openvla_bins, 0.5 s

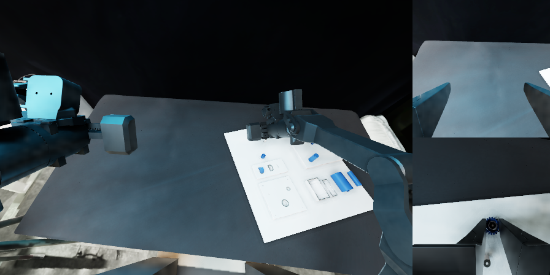R 229 -28 622, -7 -1 100, 99 -12 7, 12. L -206 -29 328, 6 -30 95, 100 5 -4, 85. Camera 541, 0 -55 -84

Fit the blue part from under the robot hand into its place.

128 128 127 128 127 127 137 128 128 128 128 128 128 255
